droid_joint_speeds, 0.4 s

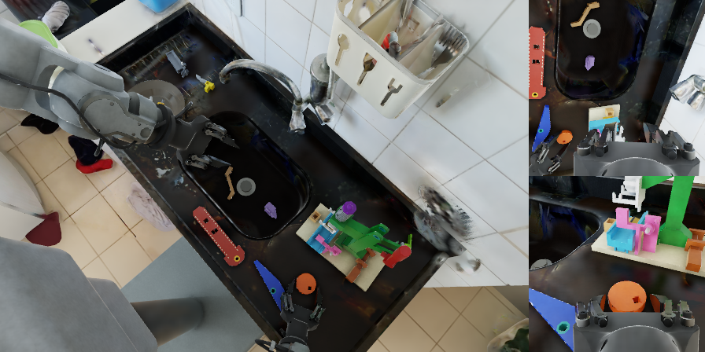R joints 32 20 -132 120 70 26 29, 385 -223 171, 70 37 -60, 47 -88 0, 67. L joints -93 -46 118 -131 95 -31 -6, 423 84 476, 47 -34 -82, 88 21 42, 40. Camera 293 -157 1080, 23 25 -94, 73 -68 0

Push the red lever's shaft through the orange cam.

[0.00, 0.00, 0.00, 0.00, 0.00, 0.00, 0.00, 0.69, 0.00, 0.00, 0.00, 0.00, 0.00, 0.00, 0.00, 0.54]
